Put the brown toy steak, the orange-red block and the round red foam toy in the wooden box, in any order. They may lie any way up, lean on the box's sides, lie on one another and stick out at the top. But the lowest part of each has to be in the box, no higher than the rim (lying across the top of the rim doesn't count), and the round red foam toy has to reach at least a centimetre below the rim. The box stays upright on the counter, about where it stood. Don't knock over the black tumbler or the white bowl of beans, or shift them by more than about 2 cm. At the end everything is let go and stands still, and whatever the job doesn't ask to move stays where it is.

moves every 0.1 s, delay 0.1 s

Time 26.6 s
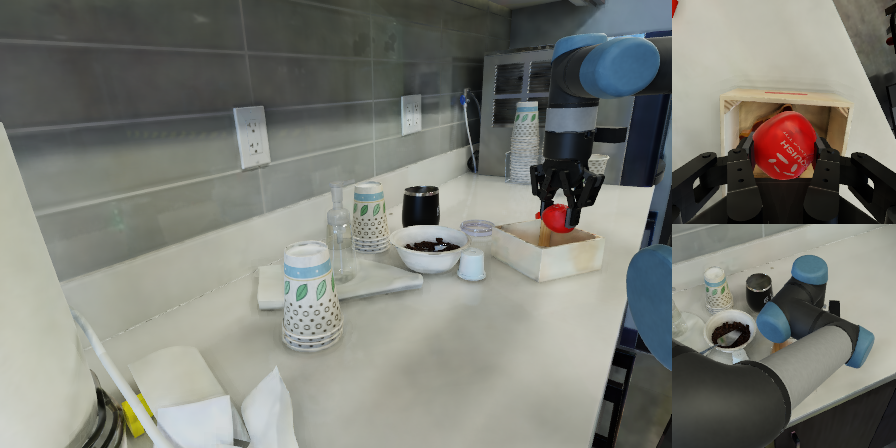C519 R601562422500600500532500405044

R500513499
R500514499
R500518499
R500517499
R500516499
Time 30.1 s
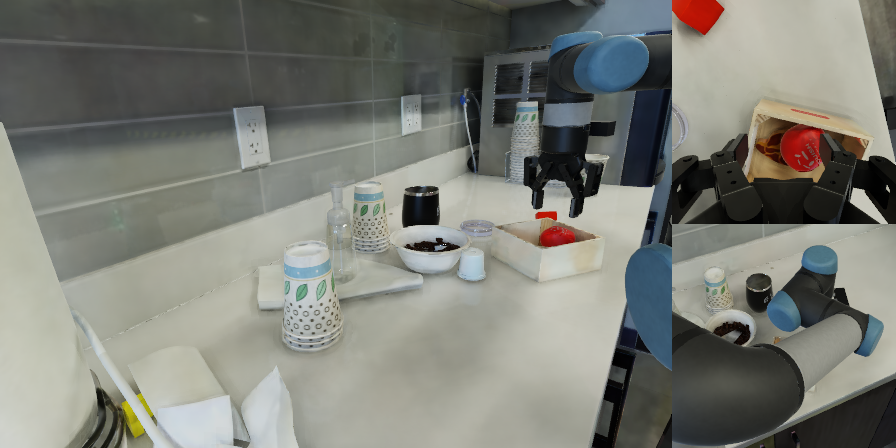C519 R606558434500600501555501417064

R520502548499472500500
R522504548499471500500
R523507548500471500500
R522508545499471500500
R521509542499473500500
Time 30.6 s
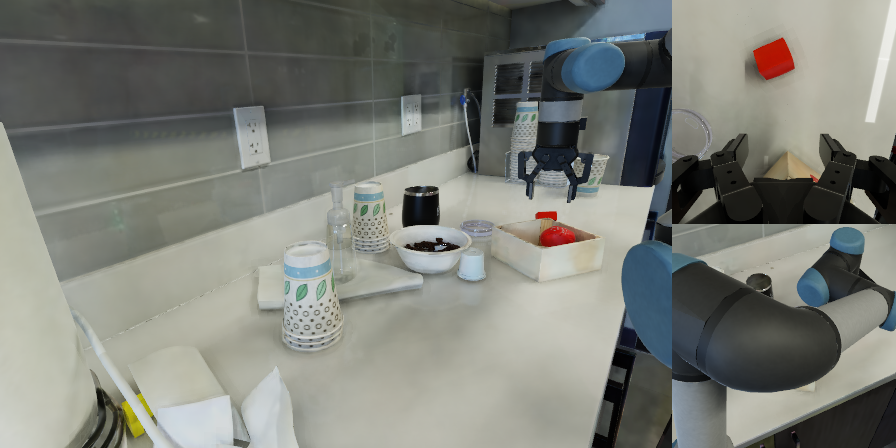C519 R615559455500600501586500450064

R519509537499476500500
R517510530500480500500
R513509522500485500500
R509507514499491500500
R505504506499496500500
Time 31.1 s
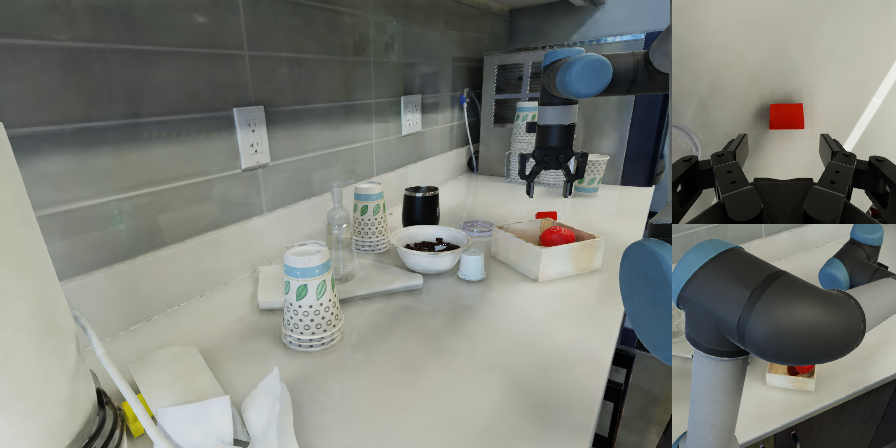C519 R621562468500600501597500477064

R503503502
R502503500
R502503500
R501503499
R501503499
R501502499
R501502499
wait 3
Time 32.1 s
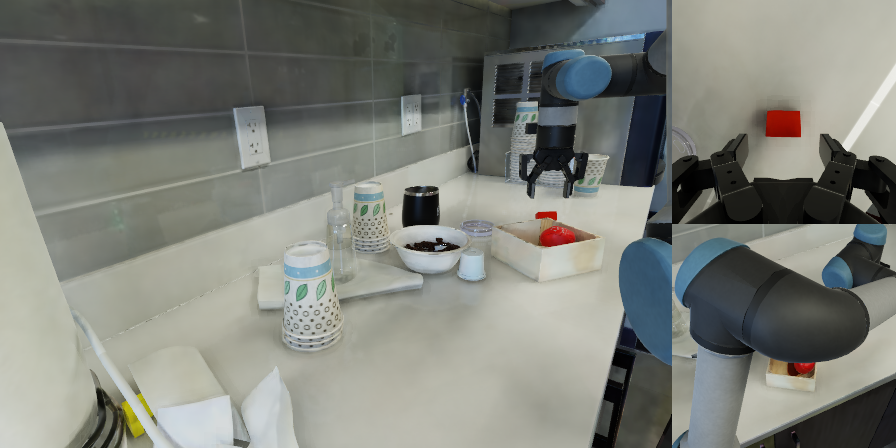C519 R622562468500600500597500478064

hold
R500507500
R500513500500501500500
R500517499
R500515499
R500515499
R500516500
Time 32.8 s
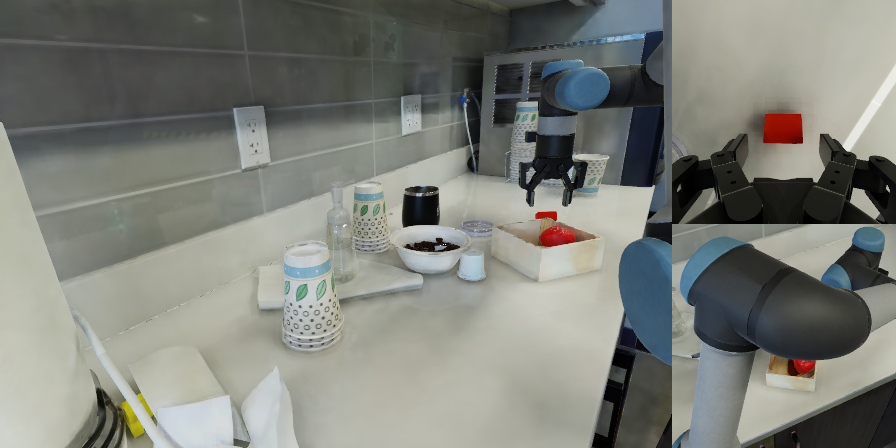C519 R622568468500600500597500477064

R500517500
R500517500
R500517500
R500513499
R500507500500501500483
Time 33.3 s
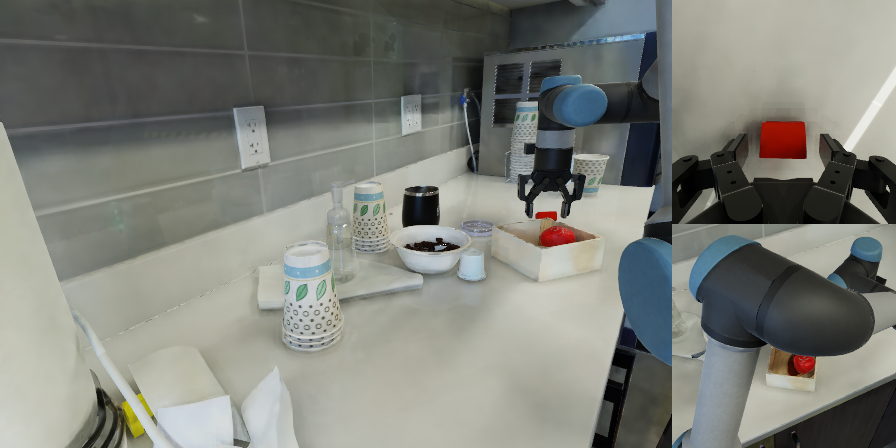C519 R622576468500600500597500477064

R500501500500501500483
R500499500500501500478
R500497500500500500493
R500495500500500500489
R500494501500500500495
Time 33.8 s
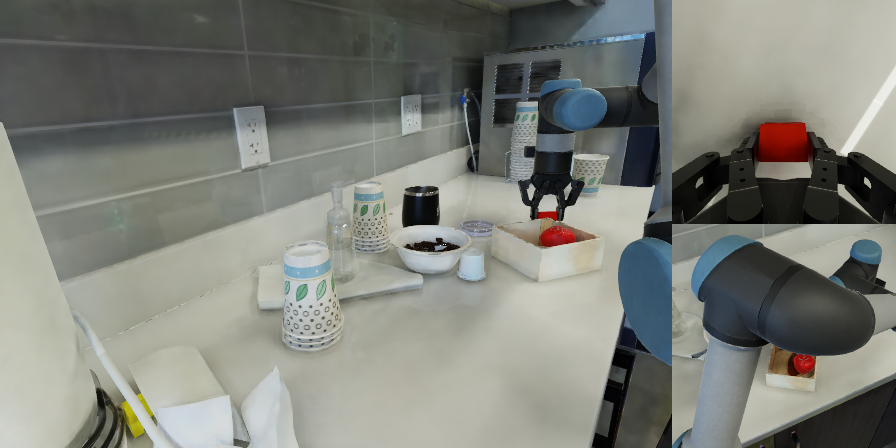C519 R622576468500600499597500476040

R500488501501500500460
R500483502501500500464
R500479502501500500467
R500479502501500500469
R500479502501509500469
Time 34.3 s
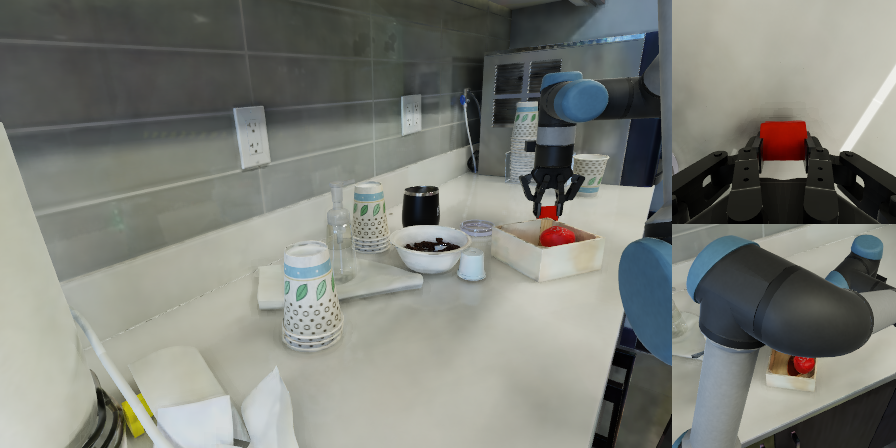C519 R622571468500600499597500476031

R500479502501517500469
R500480502501524500490
R500480502501523500490
R501480502501523500490
R501479503501523500490
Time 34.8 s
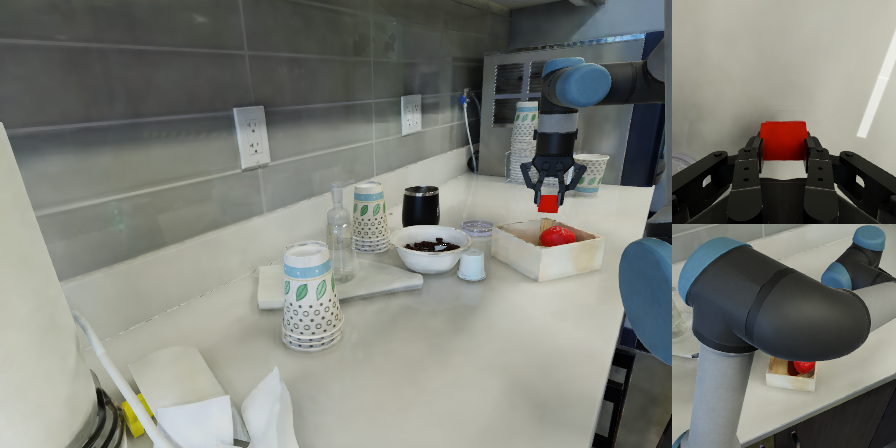C519 R622565468500600499585500448031

R501479503501524500490
R500479503501524499490
R500480502501524499490
R500480502501523499490
R500485502501515500490
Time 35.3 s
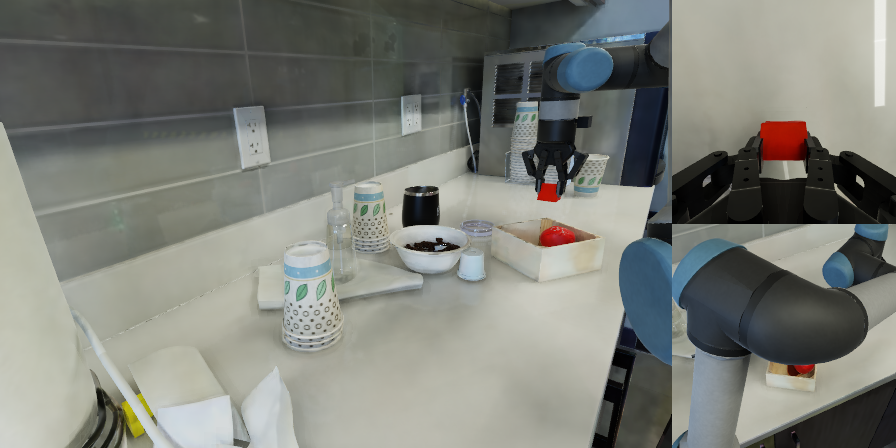C519 R622558468500600499561499420031

R500490502501506500490
R500494501
R500494501
R500495501
R500496501
